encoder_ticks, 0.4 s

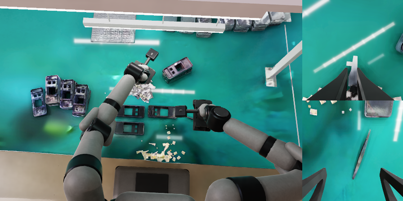R joints -45 65 -67 -128 -5 49 -55, 351 -157 108, 0 11 -99, 100 2 0, 75. L joints -32 3 -31 -59 17 54 -10, 580 64 13, 38 -21 -90, -50 -87 0, 13. Camera 76 19 1169, 31 1 -95, 7 -100 1
1539,2784,1287,589,1992,2605,1423,75,1683,2083,1696,1376,2242,2659,1934,13

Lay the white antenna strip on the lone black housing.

1533,2824,1287,568,2000,2594,1428,76,1683,2083,1696,1376,2242,2659,1934,9
